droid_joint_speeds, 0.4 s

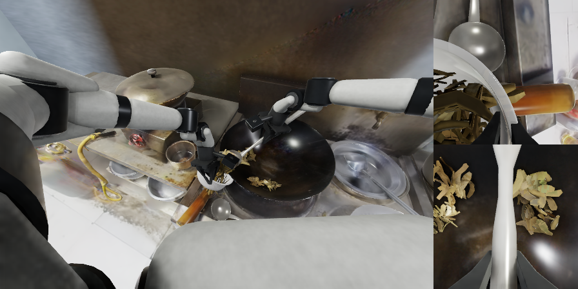R joints -63 53 -69 -105 0 13 -63, 481 -116 250, -1 25 -97, 91 40 9, 15. L joints -74 35 -94 -92 15 11 -71, 363 84 176, -46 -6 -88, -78 51 37, 6. Torso joints 689. Base. Camera 65 55 678, 68 0 -73, -3 -100 -3

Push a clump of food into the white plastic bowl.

[-0.45, -0.38, -0.23, -0.37, -0.46, 0.93, -0.44, 1.00, 0.00, 0.00, 0.00, 0.00, 0.00, 0.00, 0.00, 1.00, 0.000, 0.000, 0.000, 0.000]
